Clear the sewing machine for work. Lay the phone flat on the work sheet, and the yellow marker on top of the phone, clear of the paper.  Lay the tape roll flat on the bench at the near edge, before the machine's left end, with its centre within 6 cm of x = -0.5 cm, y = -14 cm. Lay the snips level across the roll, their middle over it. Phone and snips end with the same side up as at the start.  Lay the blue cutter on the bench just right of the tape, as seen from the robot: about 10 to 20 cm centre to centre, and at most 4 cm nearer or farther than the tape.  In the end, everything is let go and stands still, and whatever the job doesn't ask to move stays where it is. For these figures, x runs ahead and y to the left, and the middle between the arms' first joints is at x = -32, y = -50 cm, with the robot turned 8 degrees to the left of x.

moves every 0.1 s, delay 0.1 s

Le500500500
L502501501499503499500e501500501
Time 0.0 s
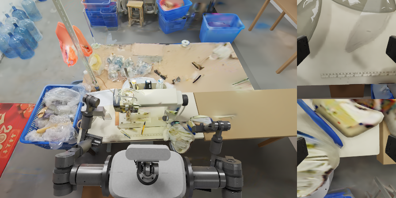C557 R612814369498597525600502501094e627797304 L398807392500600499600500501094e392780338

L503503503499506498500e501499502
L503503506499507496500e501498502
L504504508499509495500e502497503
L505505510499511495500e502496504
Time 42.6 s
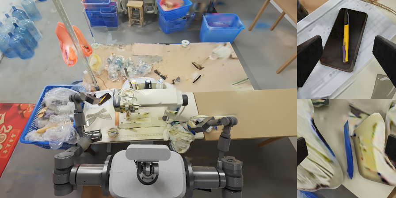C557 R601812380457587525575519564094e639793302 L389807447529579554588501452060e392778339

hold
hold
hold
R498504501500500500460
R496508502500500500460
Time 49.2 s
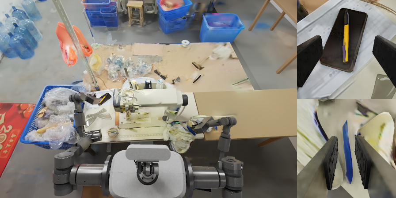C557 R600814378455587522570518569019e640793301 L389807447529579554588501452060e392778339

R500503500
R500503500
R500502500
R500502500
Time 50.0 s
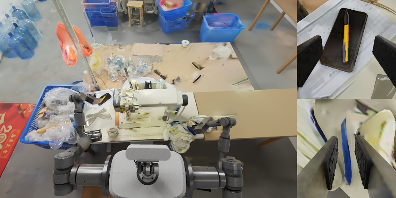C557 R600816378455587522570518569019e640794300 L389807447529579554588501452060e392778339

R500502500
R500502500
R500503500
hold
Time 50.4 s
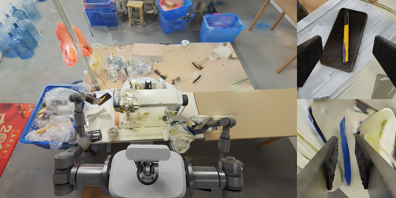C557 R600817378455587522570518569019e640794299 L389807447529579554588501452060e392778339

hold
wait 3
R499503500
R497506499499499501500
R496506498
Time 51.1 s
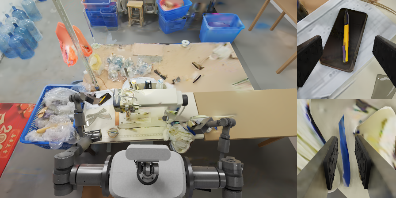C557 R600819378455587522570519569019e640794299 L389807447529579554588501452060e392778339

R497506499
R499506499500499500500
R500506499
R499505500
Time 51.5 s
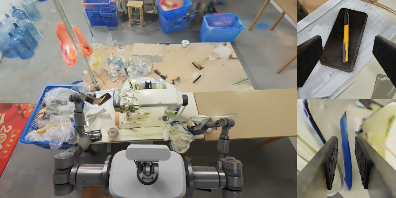C557 R599821378455587521569519570019e639795297 L389807447529579554588501452060e392778339

R499505499
R500504499
R499504499
R499504500
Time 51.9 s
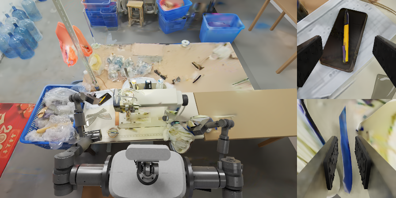C557 R599823378455587521569519570019e639795296 L389807447529579554588501452060e392778339

R500503500
R500503500
R499502500
R500502499
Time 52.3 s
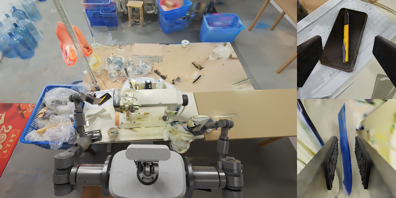C557 R599824378455587521569519570019e639795296 L389807447529579554588501452060e392778339

R500502499
R499503500
R500502500
R500502499
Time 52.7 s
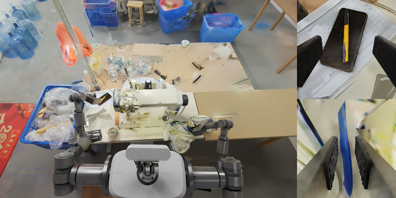C557 R599825377455587521569519570019e639796295 L389807447529579554588501452060e392778339

R499502500
R500503500
R500503500
R499502499
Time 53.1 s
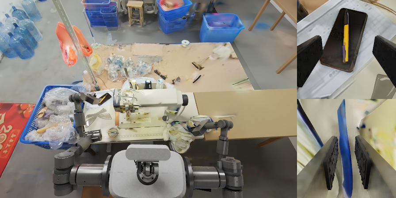C557 R599826377455587521569519570019e639796294 L389807447529579554588501452060e392778339

R500501500
R500501500500499500481
R500501500500499500481
R500500500500500500486
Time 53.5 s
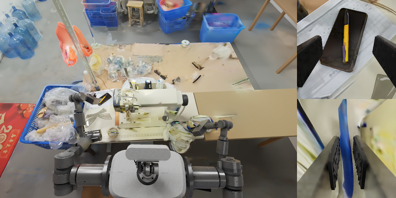C557 R598827377454587520568520570015e639796295 L389807447529579554588501452060e392778339

R500500500500500500486
R500500500500500500486
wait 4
R501492502
R502484504
R501473503
R500464501
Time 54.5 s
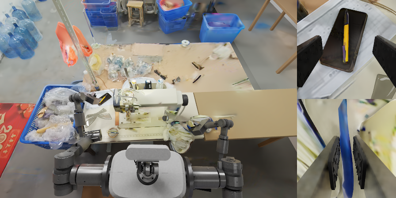C557 R598823378454587520568520571015e639795297 L389807447529579554588501452060e392778339

R492468497501502496490
R485474493501505493490
R478474489500505492490
R476471488500504491490
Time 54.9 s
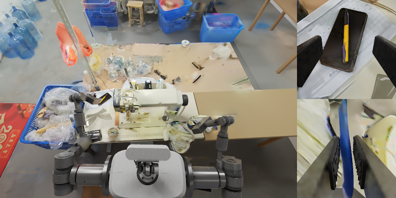C557 R594808375463590522574514566015e635792307 L389807447529579554588501452060e392778339

R475470487500504491490
R475469488501505492490
R477472489501505492490
R480475490500504491490e479481539
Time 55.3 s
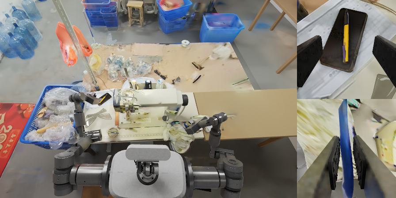C557 R585798370475594524579505561015e627790319 L389807447529579554588501452060e392778339

R488486495500502495490e492486524
R497495501
hold
hold
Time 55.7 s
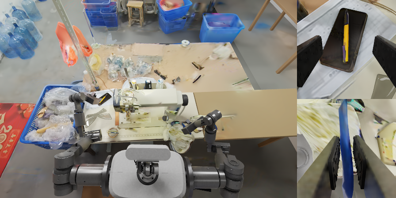C557 R580793368481595525581501559014e620786328 L389807447529579554588501452060e392778339

hold
R464500489500491503490e484502502
R390497458498471511490e447504506
R345490421495457516490e421502506
R406491444496473509490e449499503
R449492460498484505490e469498501
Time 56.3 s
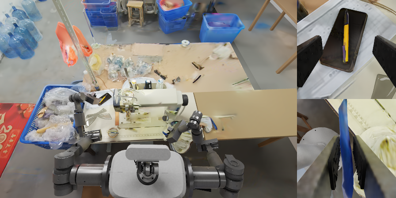C557 R535791347459591507548514586014e602786329 L389807447529579554588501452060e392778339

R473495477499491503490e484499500
R490498491500496501490
hold
hold
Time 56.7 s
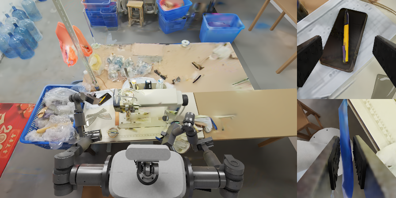C557 R529789341457590503541516590014e596786330 L389807447529579554588501452060e392778339

hold
R495500501499500501490e498500500
R479501505498500503490e494499501
R460503510497500504490e488496503
R444507514496500505490e481494505
R432512518496501505490e477493505
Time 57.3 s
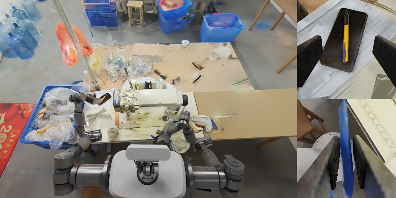C557 R514791346452588500541523588014e591785331 L389807447529579554588501452060e392778339

R427520522497502504490e475491506
R427528524499502502490e474490505
R431536525501503501490e474490505
R439540526503504500490e476490504
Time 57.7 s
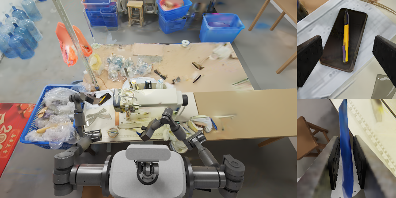C557 R484803356449586500544527586014e582781333 L389807447529579554588501452060e392778339

R451540526505503498490e478491503
R463536524506502498490e481491502
R474528519505502498490e487494501
R486517511503501499490e492496501
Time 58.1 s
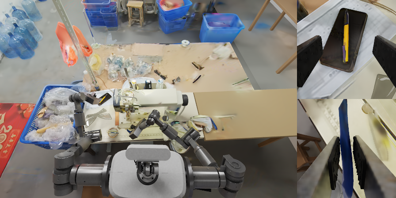C557 R469817365451587507547520586014e575779334 L389807447529579554588501452060e392778339

R494505504e497499500
hold
hold
hold
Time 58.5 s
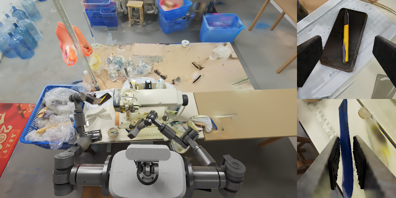C557 R466820367451587509548518586014e573778334 L389807447529579554588501452060e392778339

hold
R500505500
R500509500500501500490
R500510500
R500510500
R500511500
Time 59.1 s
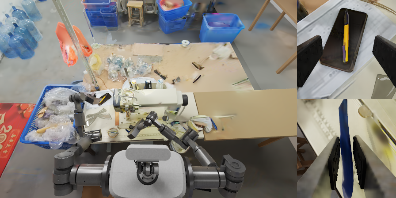C557 R466823367451587509548518586014e573779333 L389807447529579554588501452060e392778339

R500511500
R500506500500500500528
R500502500500500500528
R500500500500500500517
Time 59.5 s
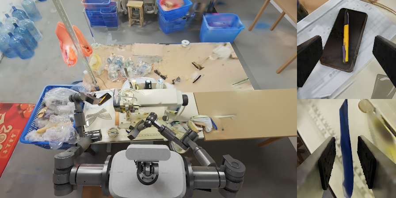C557 R466826367451587509548518586033e573780332 L389807447529579554588501452060e392778339

hold
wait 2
R500484500
R500468500
R502471499505497504500
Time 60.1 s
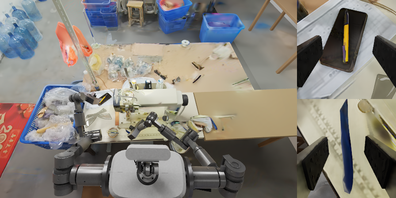C557 R466820368451587510549518586042e575780332 L389807447529579554588501452060e392778339

R504481497509495508500
R507484495510495509500
R508482495510495510500e532512498
R508482495510494510500e533510498
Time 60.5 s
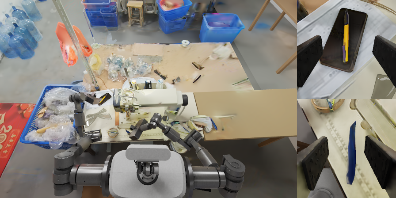C557 R467812366441579516541512591042e581782332 L389807447529579554588501452060e392778339

R509482495510494509500
R507483495510495509500
R507485496510495509500
R504493497506497505500
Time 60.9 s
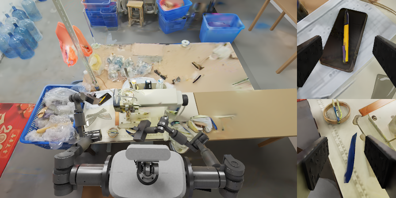C557 R470804364429567522532502595042e593786330 L389807447529579554588501452060e392778339

R502499499
hold
hold
hold
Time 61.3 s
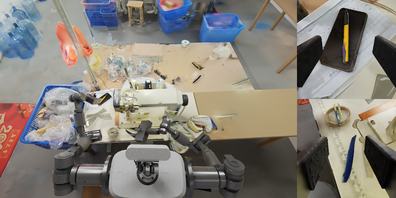C557 R471803363427564523530500595042e597788329 L389807447529579554588501452060e392778339

hold
hold
hold
hold
